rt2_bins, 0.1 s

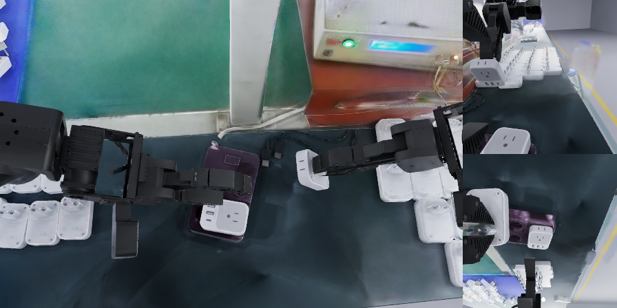R 352 -156 150, 1 80 -60, 1 60 80, 14. L 307 -18 155, -3 -91 -41, 5 40 -91, 103. Camera 168 3 757, 32 -1 -95, -3 -100 0

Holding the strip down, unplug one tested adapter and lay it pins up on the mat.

0 130 125 126 120 128 128 255 127 129 127 134 128 127 13
